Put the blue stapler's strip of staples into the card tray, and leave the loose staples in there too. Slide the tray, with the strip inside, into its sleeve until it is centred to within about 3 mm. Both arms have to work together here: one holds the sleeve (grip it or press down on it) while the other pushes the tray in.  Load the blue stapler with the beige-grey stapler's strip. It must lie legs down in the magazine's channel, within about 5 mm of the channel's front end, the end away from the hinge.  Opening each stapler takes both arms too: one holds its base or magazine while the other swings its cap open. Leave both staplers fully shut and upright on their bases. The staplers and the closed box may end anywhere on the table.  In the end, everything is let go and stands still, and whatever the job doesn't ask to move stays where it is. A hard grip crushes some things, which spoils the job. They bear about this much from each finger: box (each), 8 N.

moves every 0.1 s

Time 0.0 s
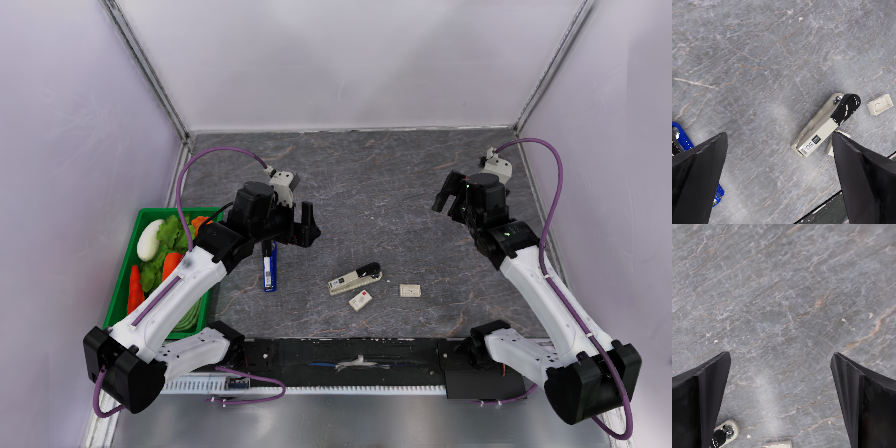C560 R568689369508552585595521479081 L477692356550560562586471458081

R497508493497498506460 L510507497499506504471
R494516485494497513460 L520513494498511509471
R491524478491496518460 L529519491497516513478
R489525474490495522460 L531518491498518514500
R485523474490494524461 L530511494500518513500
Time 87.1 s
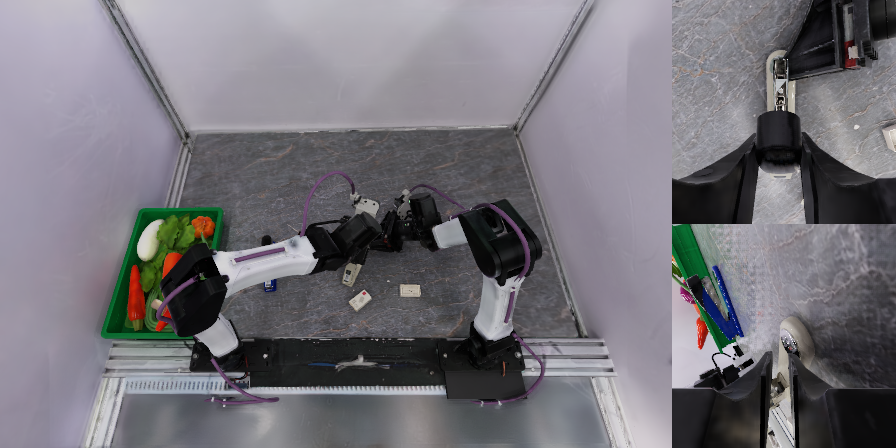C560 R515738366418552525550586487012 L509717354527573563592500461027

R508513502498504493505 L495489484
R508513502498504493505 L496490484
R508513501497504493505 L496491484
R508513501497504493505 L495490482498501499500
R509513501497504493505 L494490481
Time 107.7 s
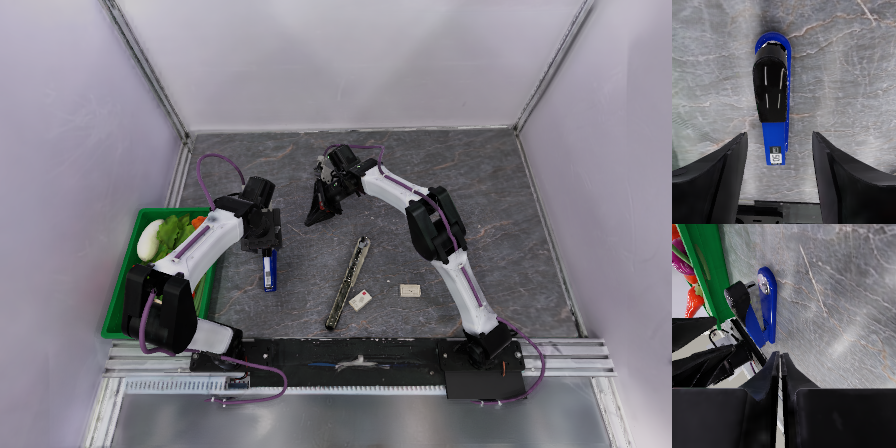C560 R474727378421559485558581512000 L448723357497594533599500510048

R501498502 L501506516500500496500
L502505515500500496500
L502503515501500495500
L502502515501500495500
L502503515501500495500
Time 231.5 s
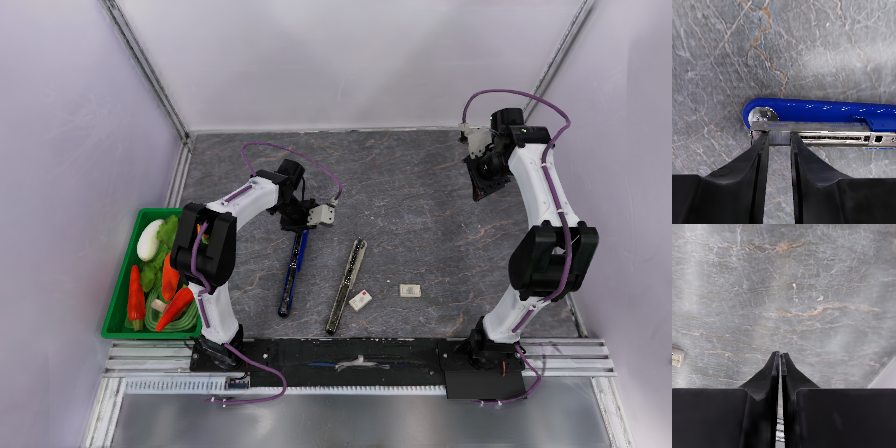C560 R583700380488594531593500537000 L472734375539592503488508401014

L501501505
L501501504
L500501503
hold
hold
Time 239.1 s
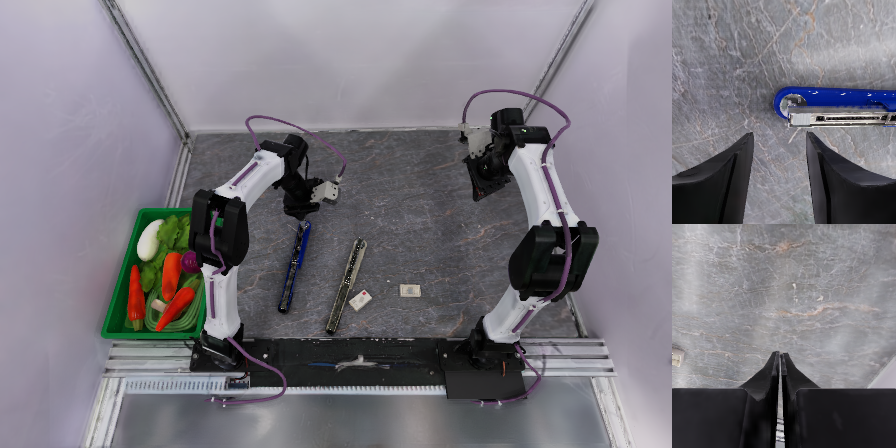C560 R583700380488594531593500537000 L474727385538592495487500401039

hold
hold
hold
L500504498
L501508497501500499500
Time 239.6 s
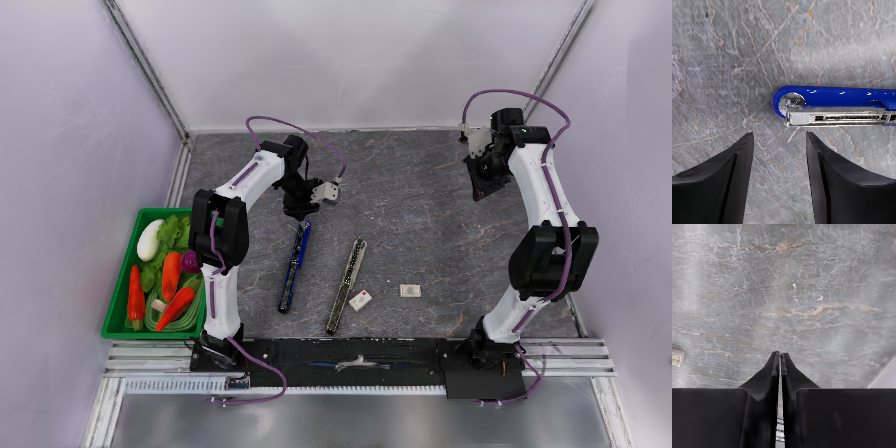C560 R583700380488594531593500537000 L473728384537593494487499401039

L501510496
L503508498504501498500
L505499505506501498500
L506493509507501497500
L506491510507501497500
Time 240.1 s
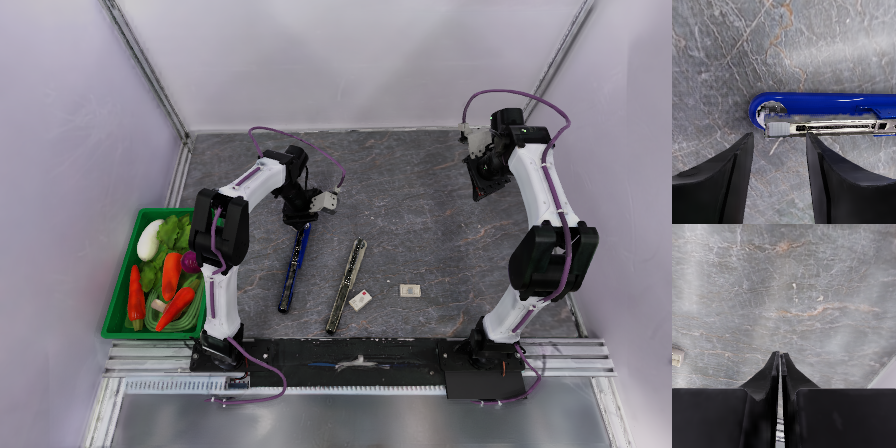C560 R583700380488594531593500537000 L472734380535593490487494401039

L506493509506501497500
L506496509506501498500
L506498509505501498500
L506500508505501498500
L506503508505501498500
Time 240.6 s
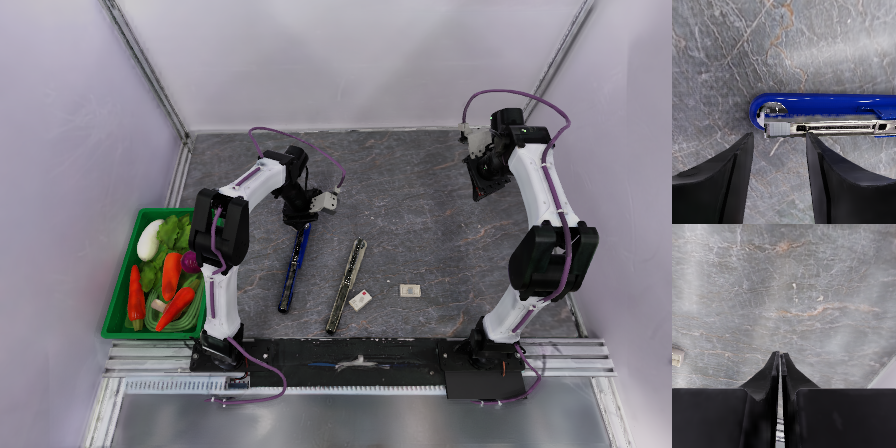C560 R583700380488594531593500537000 L472735380535593490487495401039

L506502509505501498500
L506501510505501498500
L506499510504501498500
L506500510504501498500
L506500511504501498500
L506499511504501498500
L507499513504501498500
L507499514504501498500
L507499516504501498500
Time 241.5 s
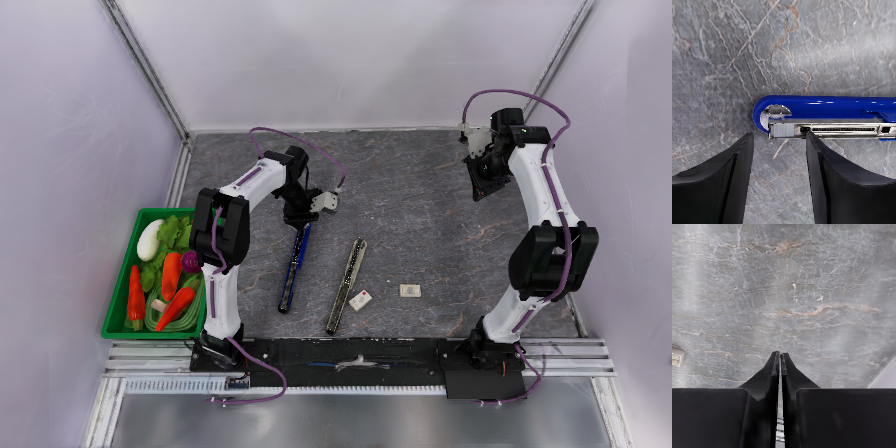C560 R583700380488594531593500537000 L472735381536593491487496401039

L506500515504501499500
L505499513504501499500
L504499511503501499500
L504495510503501499500
L504491511504500499500
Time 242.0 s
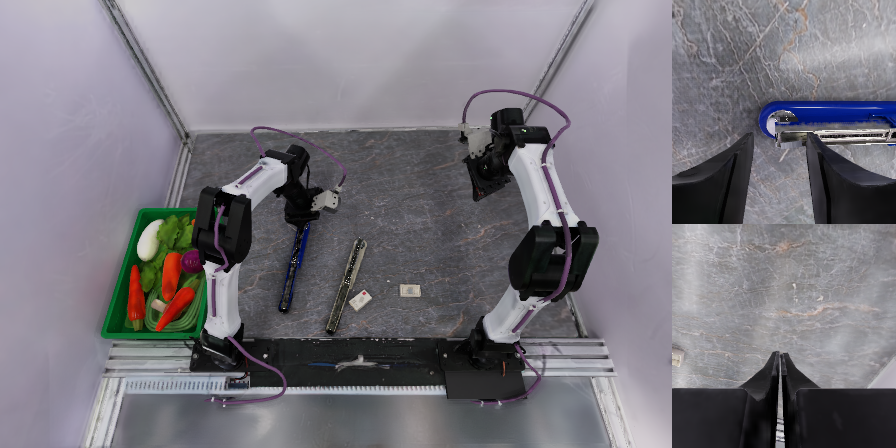C560 R583700380488594531593500537000 L473736382536593491487496401039

L504488511504500499500
L504487510504500499500
L503479511503500499500
L503472510503500499500
L503474508
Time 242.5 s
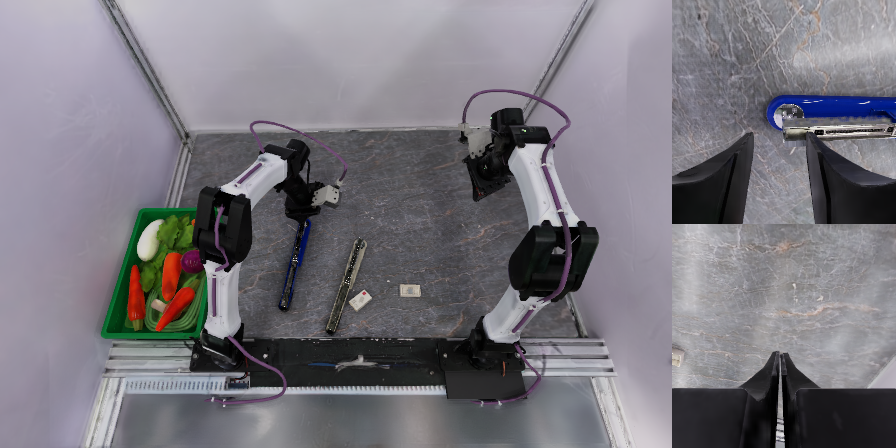C560 R583700380488594531593500537000 L474732386537593494487498401039

L502481504
L501488501
L501490501
L501489502
L501489502
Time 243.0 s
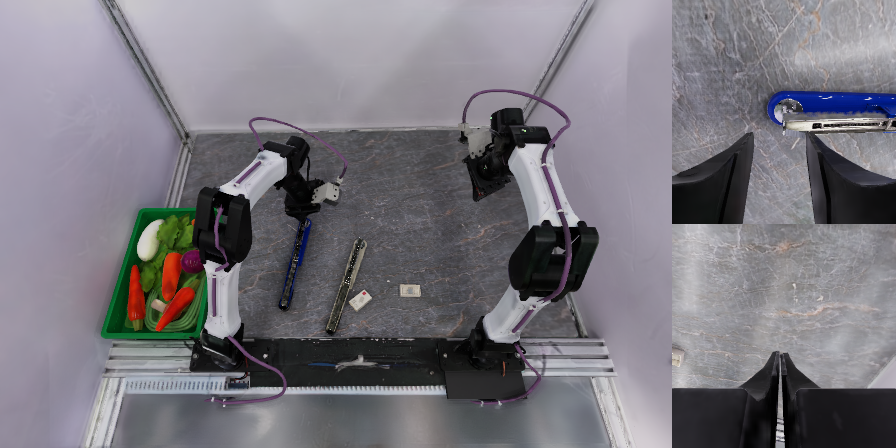C560 R583700380488594531593500537000 L474730386537593493487498401039

L501490503
L501492502
L501494501
L500496501
L500496501
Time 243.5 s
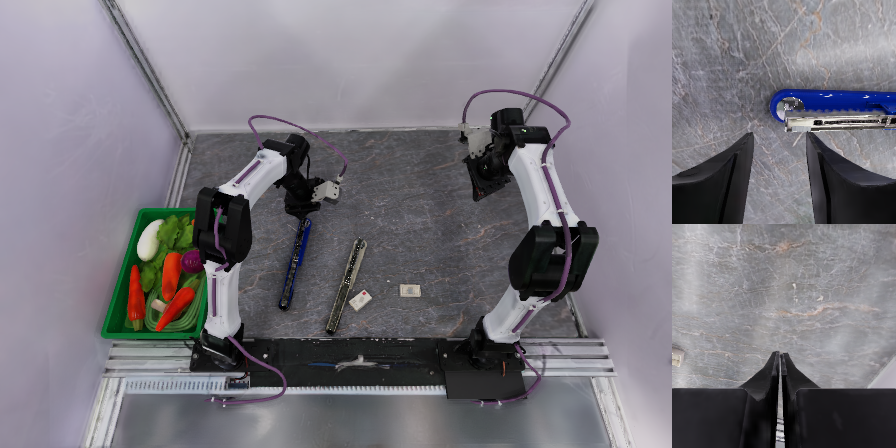C560 R583700380488594531593500537000 L474729386537593494487499401039

L501496501
L501497501
L501497501
L500497501
L500497501
L500497501
L501497501
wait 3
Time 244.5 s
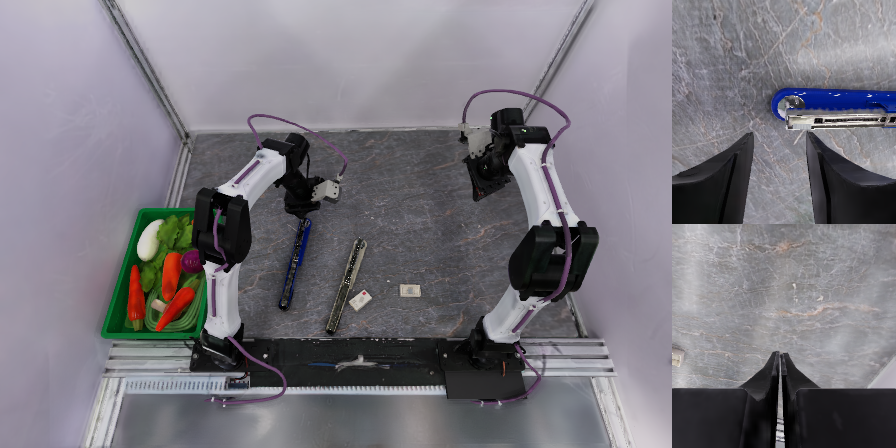C560 R583700380488594531593500537000 L474728386537593495487500401039

hold
L500503498
L500506495501500500500
L499509493502500499500
L498513489
L500513492
L501511497
